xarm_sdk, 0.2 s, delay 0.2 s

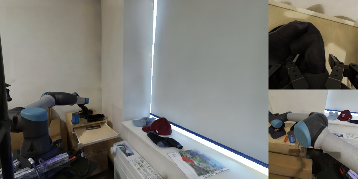R 831 484 47, 45 -28 -85, -32 -94 14, 62. Camera -388 -806 554, 89 44 -12, 45 -89 2
arm.set_servo_cartesian([830.9, 483.9, 46.9, 170.8, -30.5, -14.1])
arm.set_gripper_position(622)

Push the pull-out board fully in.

arm.set_servo_cartesian([807.7, 473.1, 106.5, 170.8, -30.5, -14.2])
arm.set_gripper_position(625)
